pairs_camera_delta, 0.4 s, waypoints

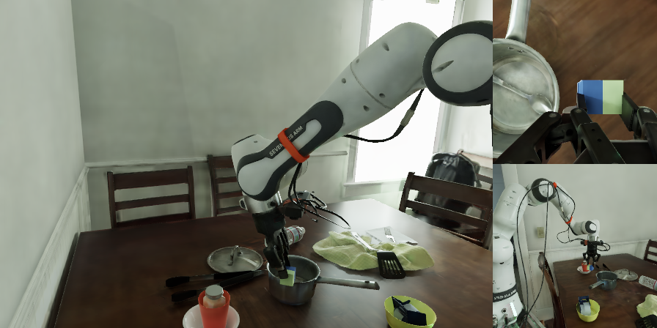R 98 268 822, 30 95 11, -31 21 -93, 38. Camera 578, 3 -98 -22

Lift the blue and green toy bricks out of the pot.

position x=-11 y=+45 z=-38 rotation rx=-0.4 ry=-13.5 rz=-1.8 grip=-38
